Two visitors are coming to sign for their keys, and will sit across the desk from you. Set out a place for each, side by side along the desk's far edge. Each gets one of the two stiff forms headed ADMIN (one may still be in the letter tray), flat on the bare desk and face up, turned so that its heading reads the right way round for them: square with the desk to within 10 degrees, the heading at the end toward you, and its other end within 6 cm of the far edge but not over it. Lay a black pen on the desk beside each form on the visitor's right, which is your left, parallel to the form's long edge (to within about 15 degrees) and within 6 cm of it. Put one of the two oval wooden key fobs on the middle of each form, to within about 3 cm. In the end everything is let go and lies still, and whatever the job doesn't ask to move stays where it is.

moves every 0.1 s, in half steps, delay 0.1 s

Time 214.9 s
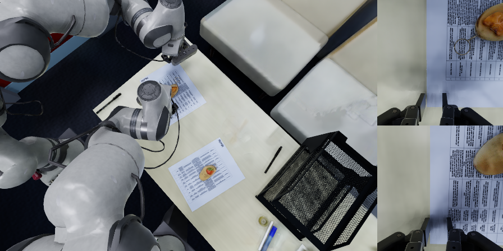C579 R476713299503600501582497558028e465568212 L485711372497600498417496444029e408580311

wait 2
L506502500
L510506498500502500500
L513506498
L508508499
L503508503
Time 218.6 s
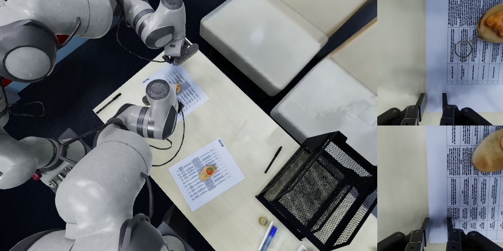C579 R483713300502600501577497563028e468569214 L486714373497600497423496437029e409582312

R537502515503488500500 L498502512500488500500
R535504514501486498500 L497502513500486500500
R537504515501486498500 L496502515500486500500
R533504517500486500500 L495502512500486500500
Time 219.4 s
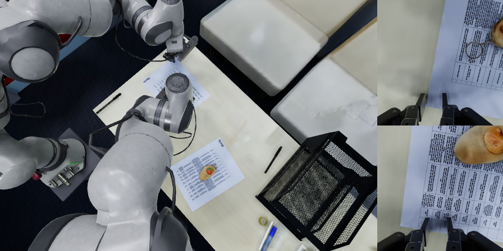C579 R497713306502600502561497579028e476572217 L484714377498600497439496421029e409583312

R535502517500484500500 L485502505500484500500
R534502518500484500500 L482502503500482500500
R534504518500482500500 L479502500500482500500
R533502517500480500500 L479502497499482502500
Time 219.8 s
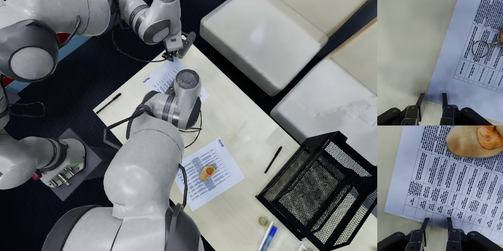C579 R504713309501600502550497587028e479574218 L481714378499600497450496413029e409582312

R533502517500480500500 L480502493499480502500
R534502518501480498500 L477502491499480502500
R532502522500480500500 L475502486500478500500
R530502520500478500500 L476502485500478500500
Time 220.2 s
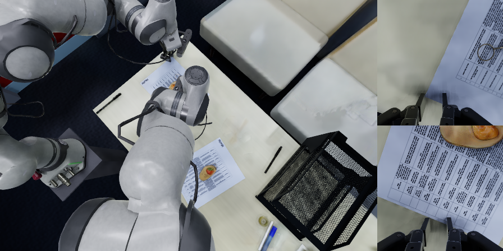C579 R510713312501600503537497593028e483575220 L478714378499600496463496407029e408580311

R520500514500488500500 L485502487499488502500
R518502510500490500500 L488502487499490502500
R515500513500486500500 L486502486499486502500
R521500515500486500500 L483502483499486502500
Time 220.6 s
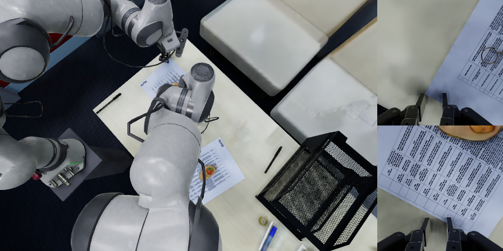C579 R513713314501600503526497596028e486577221 L474714376499600496474496404029e407578310

R516502509500492500500 L489502488499492502500
R508502506500494500500 L492502491500494500500
R508500509501490498500 L492502488500490500500
R515500510500490500500 L487502484497490500500
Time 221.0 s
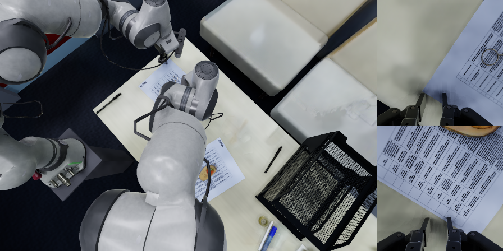C579 R516713316501600503518497598028e488579222 L472714374500600497482497402029e406576308

R518500510502490501500e523508501 L489502482497490500500
R515500510502490501500 L489502485499490502500
R509502508 L492502488
R502502504 L496502492
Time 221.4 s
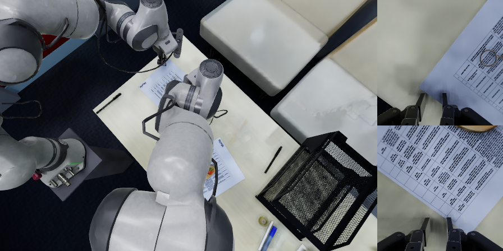C579 R519713317500600503512497599028e490580222 L470714372499600496488496401029e406575307

R499502504
hold
hold
hold
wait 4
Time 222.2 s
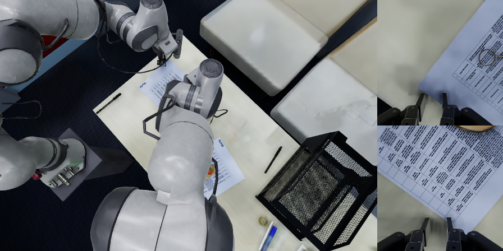C579 R519713318500600503512497599028e491580222 L470714372499600496488496401029e406574307

R500486503 L501488498498504499500
R500474503498502499500 L504476498498508499500
R494478513493512502500 L510478501500522500500
R488492521487520502500 L516486503500532500500
R487504531487522502500 L519498503500532500500
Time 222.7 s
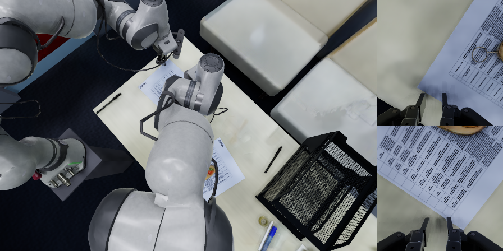C579 R518710320500600501518499598028e490580222 L472711371498600496476496403029e405573307

R490506531487520502500 L518500507498530499500
R494498516493512502500 L510496506500520500500
R498496506 L513496506501520498500
R497498497 L516496503501530498500
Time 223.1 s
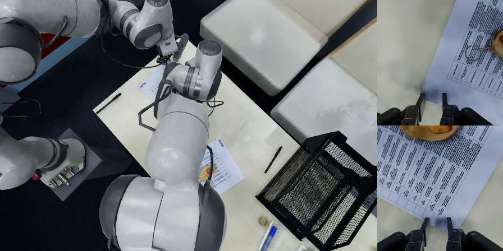C579 R517711324499600494529506595028e489588227 L475712371497600496456496410029e406575308

R496498499 L515496504500520497500
L509498508498516499500
L512496508500524500500
L515496504500520500500
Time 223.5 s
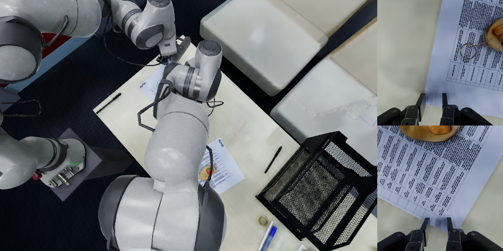C579 R517710324499600494529506595028e489587227 L477712372497600496441496420029e406576309

L515496504500520500500
L512496505500526500500
L510496506500520500500
L506496505500506500500
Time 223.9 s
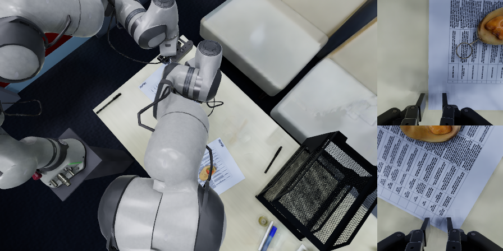C579 R517710324499600494529506595028e489587227 L479712371497600497429495430029e406577310

L502496504
L502496504
L503496503
L503496503
L502496501
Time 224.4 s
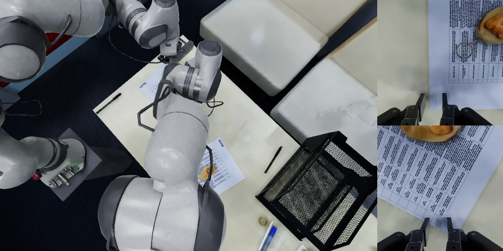C579 R517710324498600494529506595028e489587227 L480712372497600497429495430029e406578310

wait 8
R501506498 L498504499
R501510498 L498510499
R500512500 L498512499
R500512503 L502512501
R500510503 L500510503
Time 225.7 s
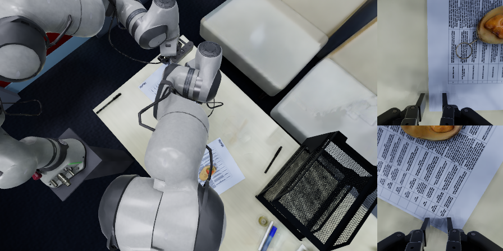C579 R517712324498600494529506595028e489588227 L479713371496600496429495430029e406578310

R502510504 L500510503
R502510504 L503510503
R500510503 L503510503
R500500500 L500500500
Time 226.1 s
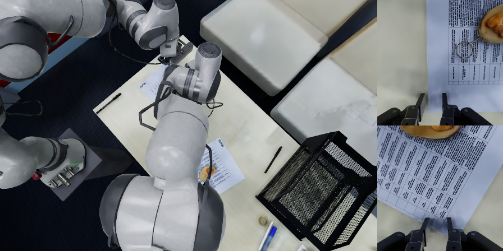C579 R517713324498600494529506595028e489588227 L479714372496600496429495430029e407579311

hold
hold
hold
R500504500 L502502501
R500504500 L500504500
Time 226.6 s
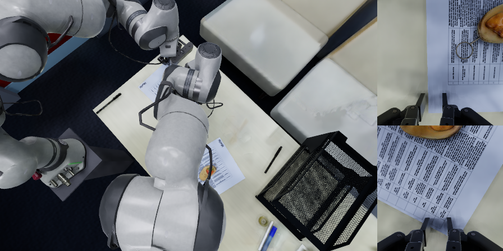C579 R517713324499600494529506595028e489588227 L479714371497600497429495430029e407578311

hold
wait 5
L497502497
L494504495
L483504483501492498500
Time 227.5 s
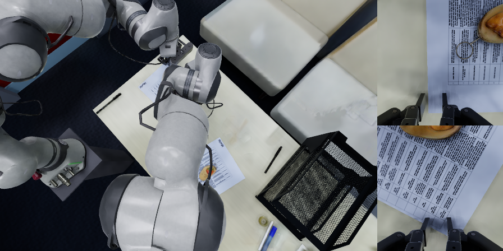C579 R517713324498600494529506595028e489588227 L479714371497600497429496430029e406577310

L474504472500486500500
L467504462499484502500
L472504465499482502500
L474504465499484502500
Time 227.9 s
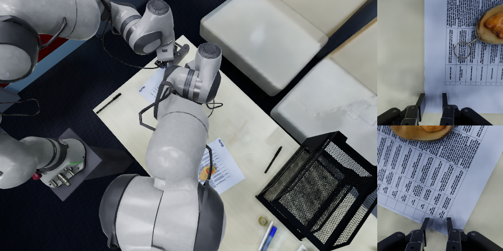C579 R517713324498600494529506595028e489588227 L474714366498600498438497421029e404574308

L474504462497484500500
L476504461497482500500
L477504462500482500500
L480504462499484502500
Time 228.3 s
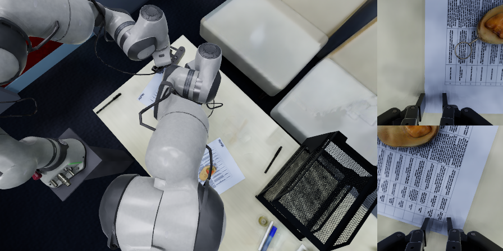C579 R517713324498600494529506595028e489588227 L470714360498600497449497414029e403570304

L480504459499484502500
L481504460499484502500
L480504459500484500500
L482504459497482500500
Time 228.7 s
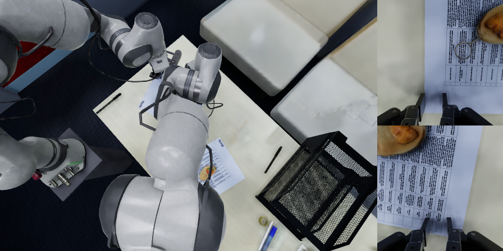C579 R517713324498600494529506595028e489588227 L466714353498600497460497408029e402566301

L484504457497482500500
L487504460499486502500
L490504465500488500500
L492504472500490500500
